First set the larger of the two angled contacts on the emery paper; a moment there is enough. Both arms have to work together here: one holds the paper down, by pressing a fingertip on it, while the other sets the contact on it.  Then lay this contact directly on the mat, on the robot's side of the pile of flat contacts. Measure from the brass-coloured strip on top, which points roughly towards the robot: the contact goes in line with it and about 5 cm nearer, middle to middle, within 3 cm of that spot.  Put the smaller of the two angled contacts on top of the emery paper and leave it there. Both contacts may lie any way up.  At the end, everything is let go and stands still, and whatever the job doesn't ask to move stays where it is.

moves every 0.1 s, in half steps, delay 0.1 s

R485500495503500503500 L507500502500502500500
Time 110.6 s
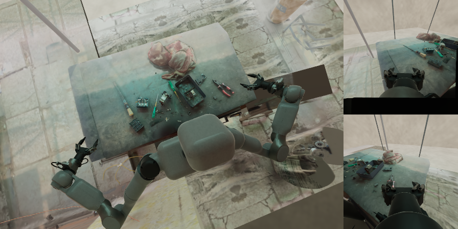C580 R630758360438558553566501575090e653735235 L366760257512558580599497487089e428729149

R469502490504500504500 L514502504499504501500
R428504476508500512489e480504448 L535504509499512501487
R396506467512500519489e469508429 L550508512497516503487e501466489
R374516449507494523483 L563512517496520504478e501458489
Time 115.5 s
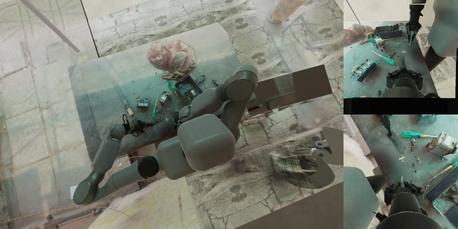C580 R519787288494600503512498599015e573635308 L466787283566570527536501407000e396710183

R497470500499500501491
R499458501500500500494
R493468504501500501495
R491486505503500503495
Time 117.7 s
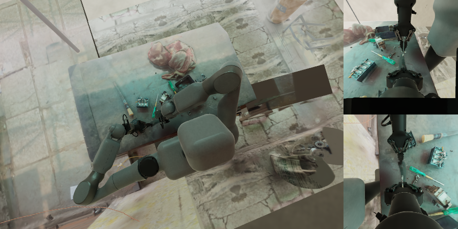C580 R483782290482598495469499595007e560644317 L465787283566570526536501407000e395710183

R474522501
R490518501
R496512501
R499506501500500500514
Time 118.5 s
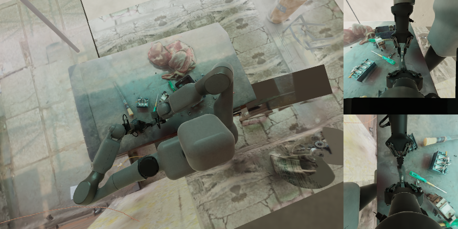C580 R480786290482598495467499594017e553646317 L465787283566570526536501407000e395710183

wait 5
R499502499
R497502500
R497502500500500500494
R497500500501500501494
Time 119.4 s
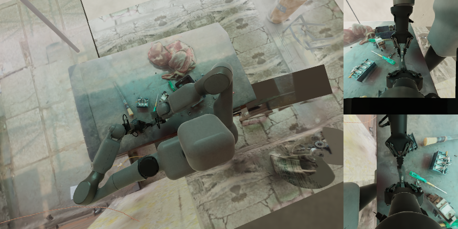C580 R479786290482598495467499594016e553646317 L465787283566570526536501407000e395710183

R499500499500500500491
R502500496500500500493
R500500497500500500494
R499500499500500500495
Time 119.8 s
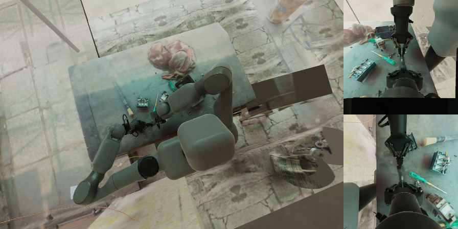C580 R479786290482598496467498595008e553646317 L465787283566570526536501407000e395710183

R500500497499500501495
R500500497499500501495
R501494499500500500504
R504488499
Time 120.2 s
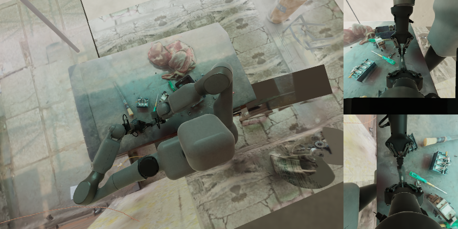C580 R479786290482598495467499594008e554645317 L465787283566570526536501407000e396710183

R519480488 L497498500
R535476479 L497492500
R560486471 L490474498499498501514
R574498466 L486458496500500500507
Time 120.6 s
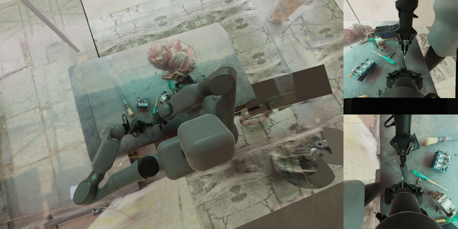C580 R485783286482598496467498595008e558643315 L464786283565571526537500407002e396710181

R570510467 L478440493503502500513
R557514474 L465432488503500500508
R535516485 L458430489503500500518
R522516491 L458434489503500500512
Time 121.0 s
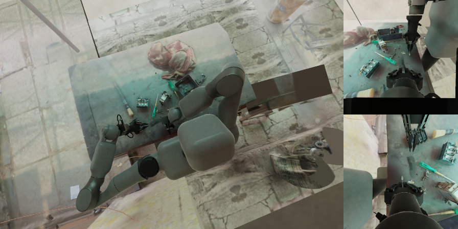C580 R497785281482598495467498594008e563641314 L458774280566571525536500407018e400711175

R509514498 L468450494503498500511
R507512496 L479466497503498500506
R504506499500500500514 L493482498
R503502500500500500509e504508510 L500490500
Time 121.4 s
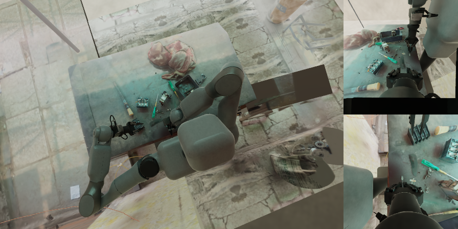C580 R498787280482598495467498594010e562642315 L452767278565571527537501407030e402712172

R500500500500500500506e505508509 L503494500
L503494500
L503498500
hold
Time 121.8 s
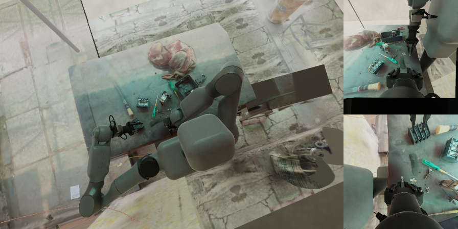C580 R498787280482598495467498594017e563642316 L452767278565571527537501407030e402712172

R500492500
R500486500
R511474512500502497500
R520464522502502496500
R535466549505506493500
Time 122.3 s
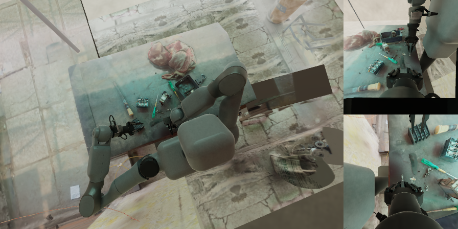C580 R500783282484599495468499595017e568640313 L453766278565571527537501407030e402712172

R550474565505510490500e555466459
R563486577504512486500e548466455
R570492591506512486500
R571498589506512486500
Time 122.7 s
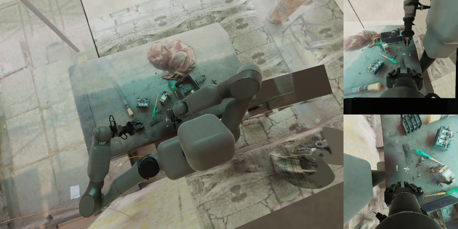C580 R513780296493600499473499596017e577635308 L453766278565571527537501407030e402712172

R571500584504512486500e524484473
R566500578504512486500e505476463
R566500580506512486500
R548500557505508490500 Le499488501
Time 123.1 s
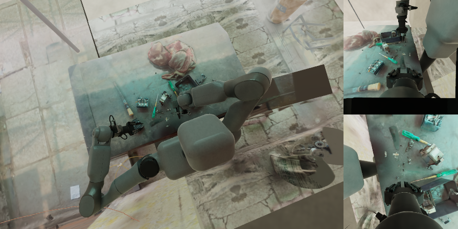C580 R526780311503600502479499598017e581633304 L453766278565571527537501407030e402712172

R530500537502506493500e478482472 Le499488501
R515500516e471480470
R510498515
R502498506
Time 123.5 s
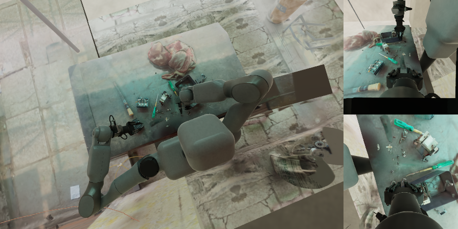C580 R530780315506600502482499598017e579631301 L453766279565571527537501407030e402711172

hold
hold
hold
hold
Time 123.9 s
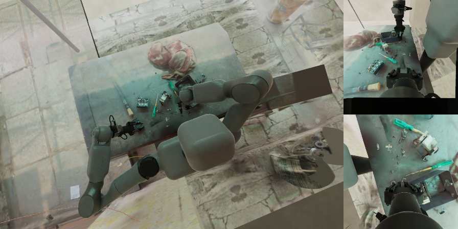C580 R530780315506600502482499598017e579631301 L453767278565571527537501407030e402711172

hold
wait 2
R500506500501504499500
R500512500502506496500
R503520497500506494500e441494491
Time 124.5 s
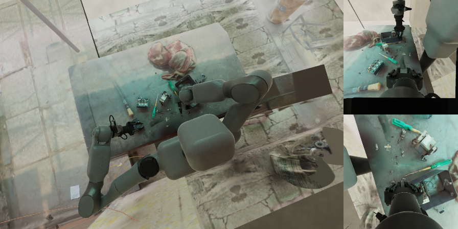C580 R530781316507600503484498599017e576631300 L453766278565571527537501407030e402711172

R500526497499506493500e434496492
R507522502502504493500
R503518500
R503516497
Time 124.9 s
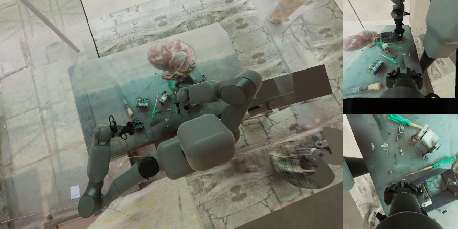C580 R530785316510599504487498599017e568631300 L453766278565571527537501407030e402711172

R503516495
R503514495
R503510495
R503506495497500500494
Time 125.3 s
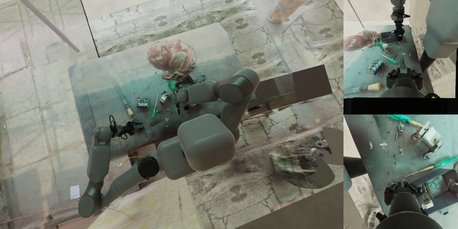C580 R530787316510599504487498599017e567632302 L453766278565571527537501407030e402711172

R502504496497500500494
R500502497500500500491
R499502499500500500493
R499502496499500501494
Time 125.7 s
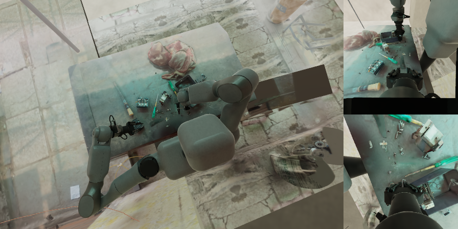C580 R531787316511599503487498599004e567632302 L453766278565571527537501407030e402711172

R499500496
hold
hold
hold
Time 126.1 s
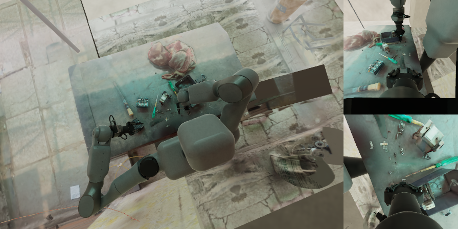C580 R530787315510599503487499599001e567632302 L453766278565571527537501407030e402711172

R500492500
R497486500
R496470501
R493456501
R491468505
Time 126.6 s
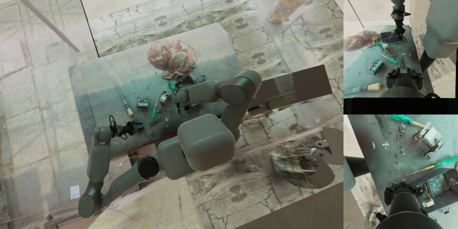C580 R531782314511599502487500599001e569631300 L453766278565571527537501407030e402711172

R490486506
R496496504
R497498503
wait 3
R492498497500496500500
R483498493499492501500
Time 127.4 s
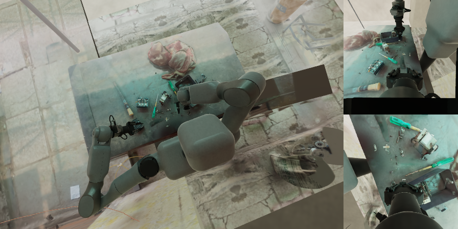C580 R529781315510599502486499599001e571629298 L453766278565571527537501407030e402711172

R468500485497480505500
R453502477495472507500
R445502468494468508500e484506509
R440502468494464508500
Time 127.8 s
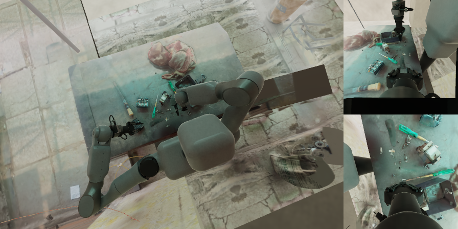C580 R521780311505600501469500595001e569630299 L453766278565571527537501407030e402711172

R440502468494462508500
R438502467492464509500
R438502467492464509500e491522535
R438502467494464508500e492526542
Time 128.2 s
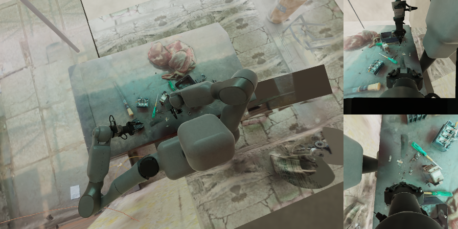C580 R509780306500600498445501583001e566632302 L453766278565571527537501407030e402711172

R436500464492464509500
R436500464492464509500
R438502467492464509500e485532543
R440502465492462509500e487540552
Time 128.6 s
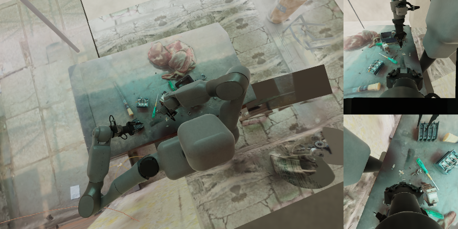C580 R497780300494600494425500566001e562637308 L453766278565571527537501407030e402711172

R437504462491466508500
R436506464493468507500
R440510468496472504500e465548545
R444514470496476504500e467558553
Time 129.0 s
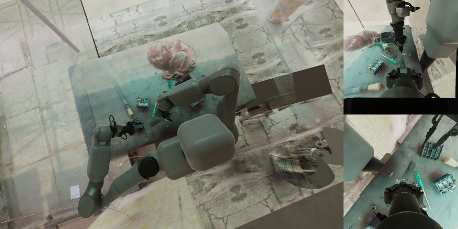C580 R485781295492599489412498547001e557643315 L453766278565571527537501407030e402711172

R454512469493486504500
R471508480496492501500
R488504489e493524519
R496502496e500520518
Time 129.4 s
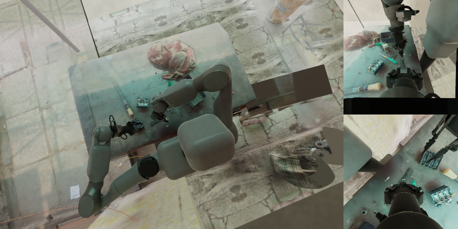C580 R479782291492599486409498541001e553649321 L453766278565571527537501407030e402711172

R499502493
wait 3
R500504500
R500508500
R499514499
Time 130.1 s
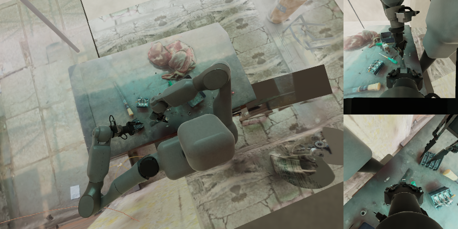C580 R478783290491598485409498541001e553652323 L453766278565571527537501407030e402711172

R499520499e497530524
R500518500e500534527
R498512494
R497504497499500499516
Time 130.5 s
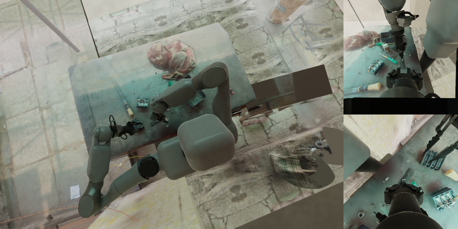C580 R478786290492599485409498541001e553656326 L453766278565571527537501407030e402711172

R500502500500500500516
R500500500500498500513
hold
hold
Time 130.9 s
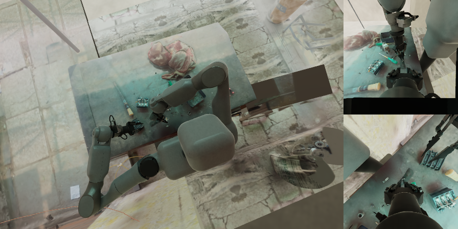C580 R478786290492599485408499540016e553656326 L453766278565571527537501407030e402711172

hold
hold
R500494500
R501488501
R504472507
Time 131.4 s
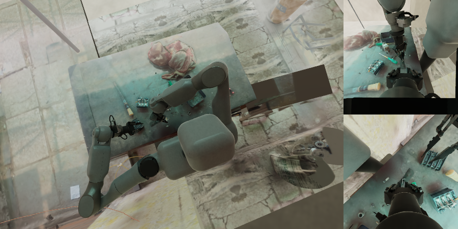C580 R478785290492599485408499540016e554656326 L453766278565571527537501407030e402711172

R508460512e538492504
R520448522497502503513e562490507
R531442529496502504513
R539442538496502504520
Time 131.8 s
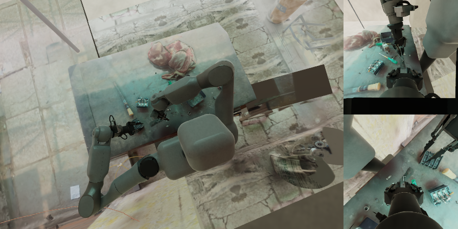C580 R482776293492598483408499540027e562653326 L453766278565571527537501407030e402711172

R540444539496502504514
R531458532497502503513
R521472521497502503506
R511488509
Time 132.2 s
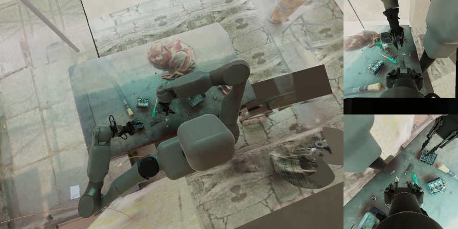C580 R488768299490598480408499540043e574651325 L453766278565571527537501407030e402711172

R507496505
hold
hold
hold
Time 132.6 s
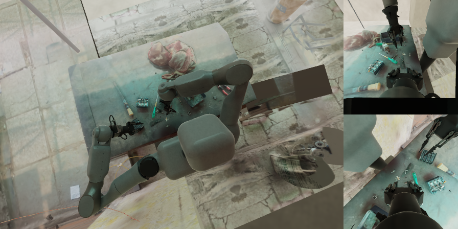C580 R489768300489597480409499541044e576651325 L453766278565571527537501407030e402711172

hold
hold
hold
hold
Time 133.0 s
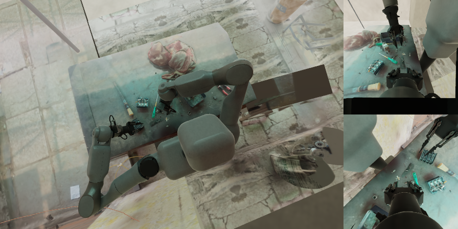C580 R489768300490597480409499541044e576651325 L453766278565571527537501407030e402711172

hold
hold
hold
hold
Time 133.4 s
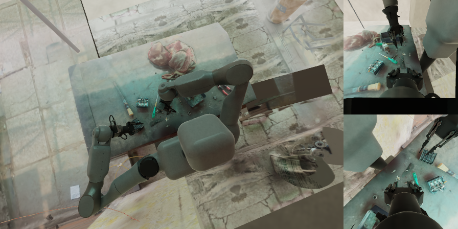C580 R489768300490597480409499541044e576651325 L453766278565571527537501407030e402711172

hold
hold
hold
hold
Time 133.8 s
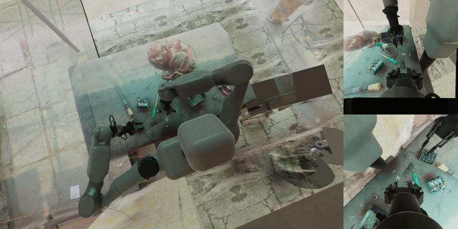C580 R489768300490597480409499541044e576651325 L453766278565571527537501407030e402711172

done
